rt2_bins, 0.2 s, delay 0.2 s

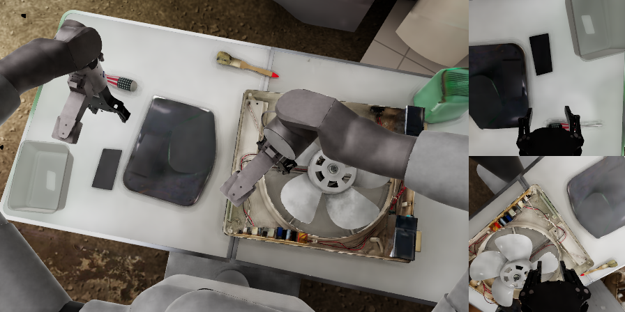R 337 -30 193, -2 3 -100, 59 81 1, 37. L 397 379 91, -17 2 -98, 11 99 0, 70. Camera 159 20 1019, 20 4 -98, 19 -98 0

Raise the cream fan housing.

0 122 143 119 126 124 156 123 128 128 128 128 128 128 0
